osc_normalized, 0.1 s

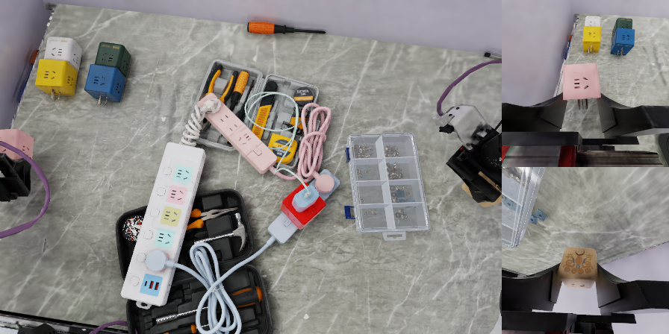R 415 -413 71, 0 -2 -100, 79 -62 2, 58. L 322 481 95, 92 13 -38, 14 -99 -1, 61. Camera 157 -3 787, 30 5 -95, 15 -99 0

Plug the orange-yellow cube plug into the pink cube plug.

[0.000, -0.003, 0.017, 0.000, 0.000, 0.000, 0.00, 0.003, 0.001, 0.001, 0.000, 0.000, 0.000, -0.01]
